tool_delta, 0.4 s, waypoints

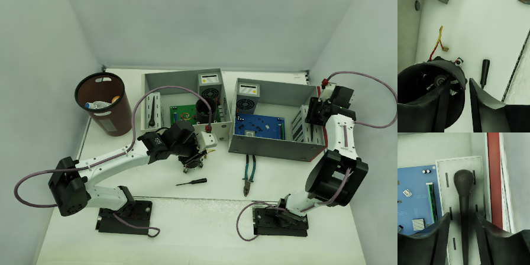R 471 824 521, 12 77 63, 98 1 -20, 33. L -2 837 360, 65 73 21, 29 2 -96, 25. Camera 990, 0 88 48, 100 0 0

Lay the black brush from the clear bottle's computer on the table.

R508502503499504499467 L514504473498495497501
